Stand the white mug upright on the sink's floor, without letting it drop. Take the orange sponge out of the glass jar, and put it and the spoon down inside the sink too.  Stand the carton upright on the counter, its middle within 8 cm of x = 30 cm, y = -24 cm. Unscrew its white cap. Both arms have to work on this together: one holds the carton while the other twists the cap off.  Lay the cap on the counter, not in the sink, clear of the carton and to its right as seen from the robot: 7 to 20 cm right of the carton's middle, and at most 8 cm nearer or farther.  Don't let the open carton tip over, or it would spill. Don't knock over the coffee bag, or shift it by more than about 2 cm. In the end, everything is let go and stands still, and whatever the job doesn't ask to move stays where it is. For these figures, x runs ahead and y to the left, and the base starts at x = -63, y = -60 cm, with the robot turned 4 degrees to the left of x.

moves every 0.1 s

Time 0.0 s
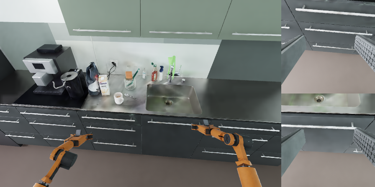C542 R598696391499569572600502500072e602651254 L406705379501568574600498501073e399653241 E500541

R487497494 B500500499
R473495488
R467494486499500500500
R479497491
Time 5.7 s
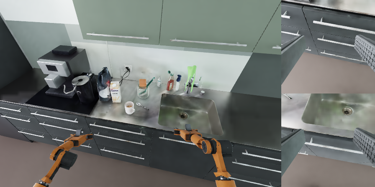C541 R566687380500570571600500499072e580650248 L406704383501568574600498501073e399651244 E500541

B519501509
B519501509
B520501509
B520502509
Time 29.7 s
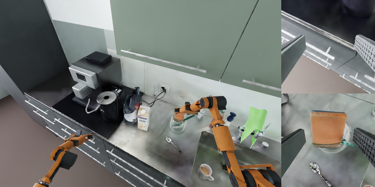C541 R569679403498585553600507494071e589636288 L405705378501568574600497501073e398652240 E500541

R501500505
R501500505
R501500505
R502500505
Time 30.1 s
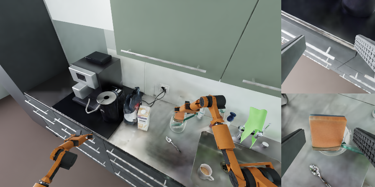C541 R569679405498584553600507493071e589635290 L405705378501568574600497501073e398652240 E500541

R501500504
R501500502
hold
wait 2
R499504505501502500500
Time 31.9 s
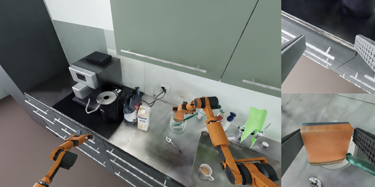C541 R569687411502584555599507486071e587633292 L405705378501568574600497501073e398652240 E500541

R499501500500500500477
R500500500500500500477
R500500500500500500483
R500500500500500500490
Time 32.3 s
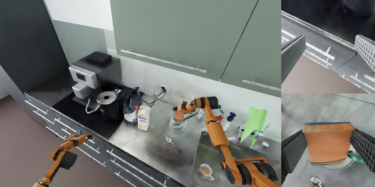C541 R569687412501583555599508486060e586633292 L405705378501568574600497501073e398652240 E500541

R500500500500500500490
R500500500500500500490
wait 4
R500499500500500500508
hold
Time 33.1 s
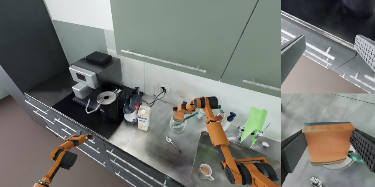C541 R569687412501583555599508486060e586633292 L405705378501568574600497501073e398652240 E500541

R500498500
R500497500
R500498500
R500498500
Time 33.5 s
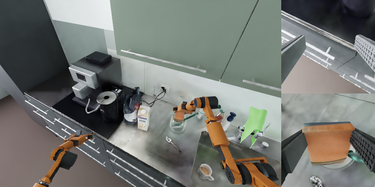C541 R569687411501584554599508486060e586633292 L405705378501568574600497501073e398652240 E500541

R500497500
R500497500
R500497501
R500497501
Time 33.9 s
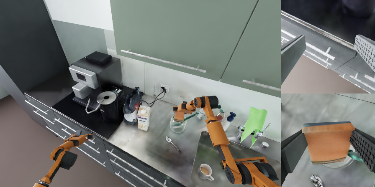C541 R569686411501584554599508486060e586633293 L405705378501568574600497501073e398652240 E500541

R500497501
R500497500
R500497500
R500497501
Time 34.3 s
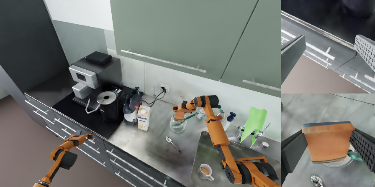C541 R569685411501584554599507486060e586633293 L405705378501568574600497501073e398652240 E500541

R500497500
R500497500
R500498500
R500498500
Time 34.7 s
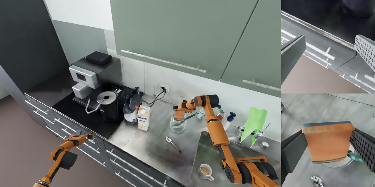C541 R568684411501584555599507486060e586633293 L405705378501568574600497501073e398652240 E500541

hold
hold
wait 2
R500493500500500500490
R500487500
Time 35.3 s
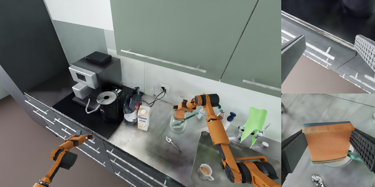C541 R568682411501584555599507486059e586633293 L405705378501568574600497501073e398652240 E500541

R498487486500497498490
R496490471500494496490
R495493465500494495490
R497497479500497497490
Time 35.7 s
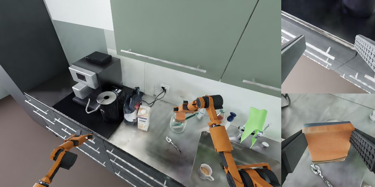C541 R566676402501583556600503493059e587637287 L405705378501568574600497501073e398652240 E500541

R500502479499496498490
R503504469498494496490
R505505464498493496490
R503504478499496498490
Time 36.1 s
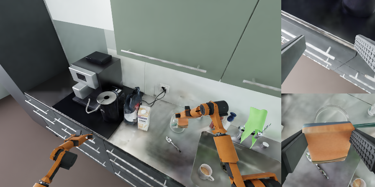C541 R568677391501584554600498501059e591641280 L405705378501568574600498501073e398652240 E500541

R506507479498496498490
R509509471497494497490
R511511467496493496490
R507508479497496497490
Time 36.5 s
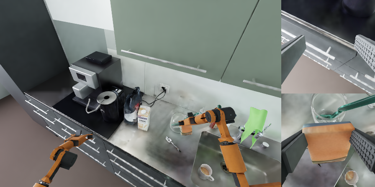C541 R571681380501586550599493509059e596644273 L405705378501568574600498501073e398652240 E500541

R509508481497496498490
R513512474496494498490
R516516470496494497490
R510510481497496498490
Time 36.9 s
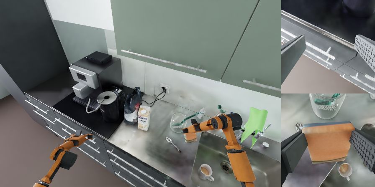C541 R575686370500589546598490518059e601646267 L405705378501568574600498501073e398652240 E500541

R511511482497496498490
R515515476496494498490
R518517472495493497490
R512511483496496498490
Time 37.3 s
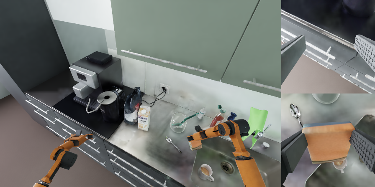C541 R580690362500591542596488526059e607647262 L405705378501568574600498501073e398652240 E500541

R511512484496496498490
R516516479495494498490
R519518476495494498490
R513512484497497498490
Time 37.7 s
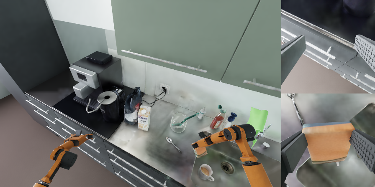C541 R586696354499593536593488534059e613647257 L405705378501568574600498501073e398652240 E500541

R513513485496496498490
R519518479495494498490
R521520477495494498490
R514513485496496499490
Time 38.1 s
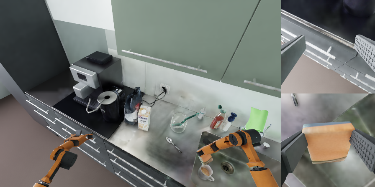C541 R593704345500596529590487542059e619647252 L405705378501568574600498501073e398652240 E500541

R513513487496496499490
R518518482495494498490
R522520479495493498490
R514513486497496499490
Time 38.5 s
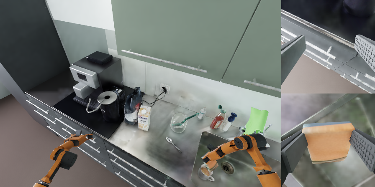C541 R601710339500597523586488550059e625646248 L405705378501568574600498501073e398652240 E500541

R514514487496496498490
R519519483495494498490
R521521481495493498490
R514513488497496498490
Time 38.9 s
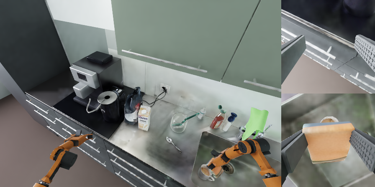C541 R607717333500598518581489558059e629644245 L405705378501568574600498501073e398652240 E500541

R514514489497496498490
R519520485495494498490
R520523481494493498490
R514514488497496499490
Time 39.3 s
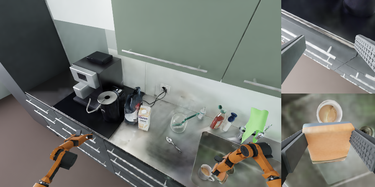C541 R614725327502599511575491565059e633643243 L405705378501568574600498501073e398652240 E500541

R514514489497496499490
R519520486496494498490
R522524484495494498490
R513515490497496499490
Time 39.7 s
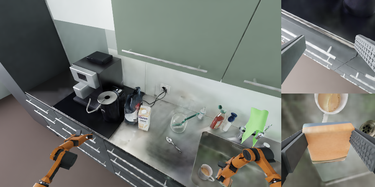C541 R621733321504600506570493572059e635642242 L405705378501568574600498501073e398652240 E500541

R513515491497496498490
R518522488496494498490
R520525486495493498490
R513516491497496498490
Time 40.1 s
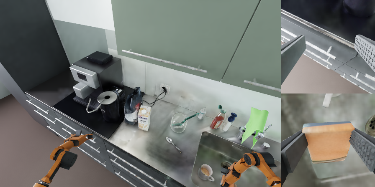C541 R628742315506600500563496578059e636641242 L405705378501568574600498501073e398652240 E500541

R512517493498496499490
R516524491496494498490
R518528489495493497490
R510517494498495499490
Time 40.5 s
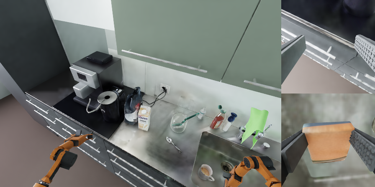C541 R635751312510599496556498583059e636641244 L405705378501568574600498501073e398652240 E500541

R506520495498497499490
R507527496498497499490
R506526496498497499490
R505520497
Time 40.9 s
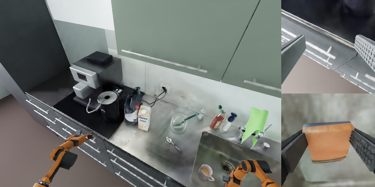C541 R638761310511599494552500585059e634642247 L405705378501568574600498501073e398652240 E500541

R503511499
R501510500
R500511500
R499511500
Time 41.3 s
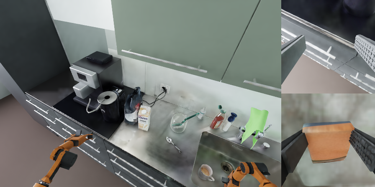C541 R638765310511599493552500585059e632643249 L405705378501568574600498501073e398652240 E500541

R499509501
R499507501
R500505500
R500505500
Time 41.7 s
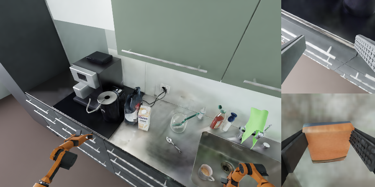C541 R638768310511599493552500585059e630644250 L405705378501568574600498501073e398652240 E500541

R499505500
R499505500
R500504500
R500502500
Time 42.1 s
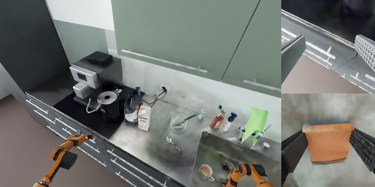C541 R638770310511599494552500585059e629644251 L405705378501568574600498501073e398652240 E500541

hold
hold
hold
R500500500500499500515
R500500500500499500515
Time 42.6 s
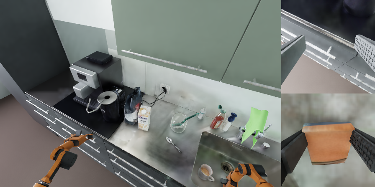C541 R638770310511599494552500586064e629644251 L405705378501568574600498501073e398652240 E500541

R500500500500500500513
R500500500500500500505
hold
hold
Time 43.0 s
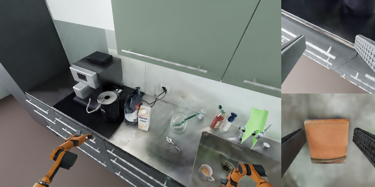C541 R638770310511599494552500586071e629644251 L405705378501568574600498501073e398652240 E500541

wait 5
R498482501
R496465502
R482461509500501501500
R472460516501502501500
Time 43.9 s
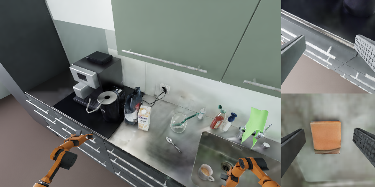C541 R633756314511599494553499585071e632643248 L405705378501568574600498501073e398652240 E500541

R465463520502503502460
R461465522503505503460
R461466523503506504465
R461466525504506504484
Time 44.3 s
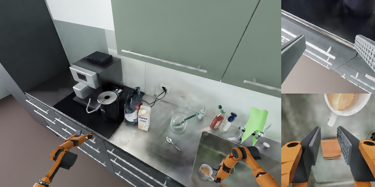C541 R617742322505600497559499580025e629644251 L405705378501568574600498501073e398652240 E500541

R462466525504506504500
R461466526503506504500
R462466527503506504500
R462466529504506504500
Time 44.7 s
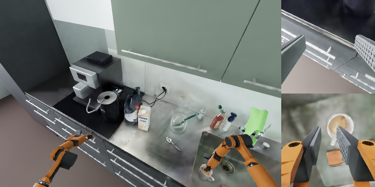C541 R601728333500600502567499574025e623644258 L405705378501568574600498501073e398652240 E500541

R463468529504506504500
R462468530504506504500
R467474527503505503500
R472481522502503503500
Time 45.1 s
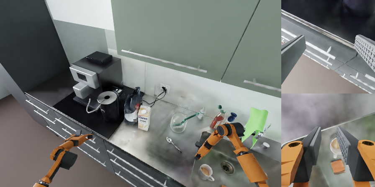C541 R587716344495600507573499569025e616644266 L405705378501568574600497501073e398652240 E500541

R475484520502503503500
R483489514502503502500
R481492513502503501500
R474493517502503502500
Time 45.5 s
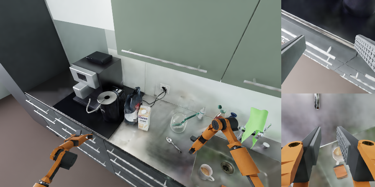C541 R580712350493599510576499565025e611644271 L405705378501568574600497501073e398652240 E500541

R472492518502503503500
R480494513501502502500
R484501509501502501500
R485506508
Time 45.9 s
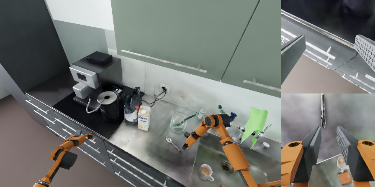C541 R570710356490599512578500562025e605643275 L405705378501568574600497501073e398652240 E500541

R487506507
R489505506501501501500
R491504505
R493503503
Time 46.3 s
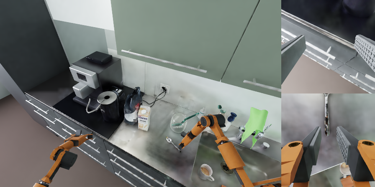C541 R566712359490599513579500561025e601643276 L405705378501568574600497501073e398652240 E500541

R495503503
R496502503
R496502502
R495502502500501500500
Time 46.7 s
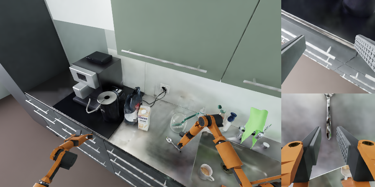C541 R564714359490599513579500561025e600643277 L405705378501568574600497501073e398652240 E500541

R495502502
R497501502
hold
hold
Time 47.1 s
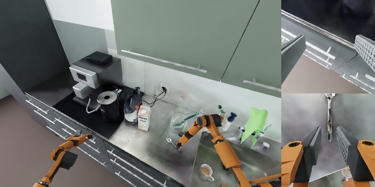C541 R563714360490599513579500561025e599642278 L405705378501568574600497501073e398652240 E500541

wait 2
R500502501
R499504502
R499504502
R499504502501500501500
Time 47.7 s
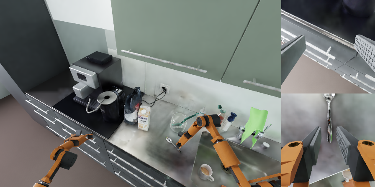C541 R562715361490599514580500560025e599642278 L405705378501568574600497501073e398652240 E500541

R499505502
R500505502
R500504502
R499503502500499500500
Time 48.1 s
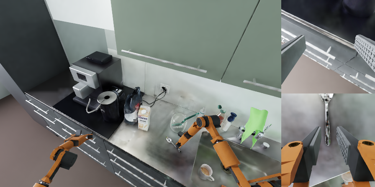C541 R563717362489598514580500560025e599642278 L405705378501568574600497501073e398652240 E500541

R499503501
R499504501
R499505501
R499505502
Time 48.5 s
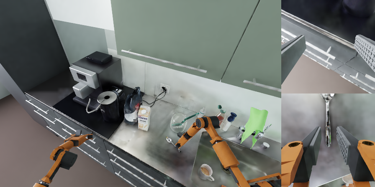C541 R562719362489598514579500561025e598642278 L405705378501568574600497501073e398652240 E500541

R499504502
R499504501
R499505501500499500500
R500504501
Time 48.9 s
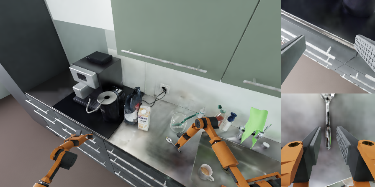C541 R562721363489598514579500561025e598642279 L405705378501568574600497501073e398652240 E500541

R500503501
R499504501
R499505501
R499505501
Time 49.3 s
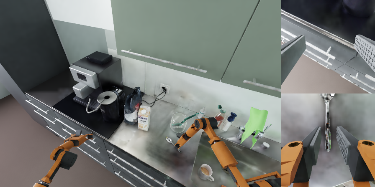C541 R562723363489598514579500561025e597642279 L405705378501568574600497501073e398652240 E500541

R500504501
R499504502
R499505502
R499504501
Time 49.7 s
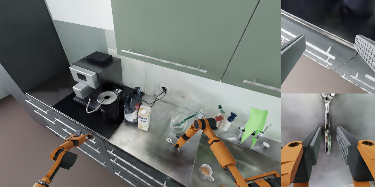C541 R562725364489598514579500561025e597642279 L405705378501568574600497501073e398652240 E500541

R500503500
R500502500
R500503500
R500503500
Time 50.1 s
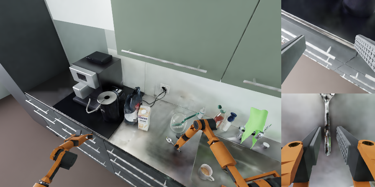C541 R562726364489598514579500561025e596642279 L405705378501568574600497501073e398652240 E500541

R500503500
R500503500
R500503500
R500503500
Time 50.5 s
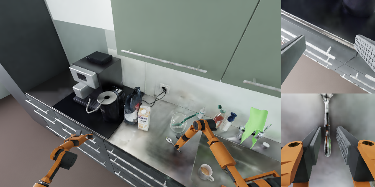C541 R562727364489598514579500562025e596642279 L405705378501568574600497501073e398652240 E500541

R499503500
R500500500
R500500500
hold
hold
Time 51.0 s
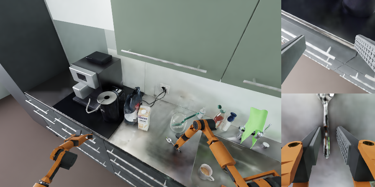C541 R561727365489598514579500562026e596642280 L405705378501568574600497501073e398652240 E500541

R500499500500500500489
R500499500500500500489
R500500500500500500478
R500500500500500500486
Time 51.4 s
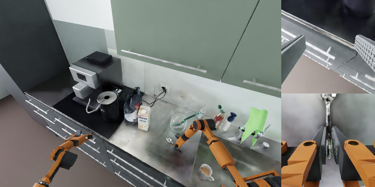C541 R561727365489598514579500562008e596642280 L405705378501568574600497501073e398652240 E500541

R500500500500500500493
R500500500500500500493
R500500500500500500493
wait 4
R500486500
R500472500
R510464493500503500493
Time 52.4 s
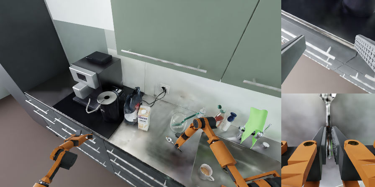C541 R561720363489598514579500562008e597642279 L405705378501568574600497501073e398652240 E500541

R521461487500505500493
R527475481500508500493
R528490478500512500493
R526495480500512500493
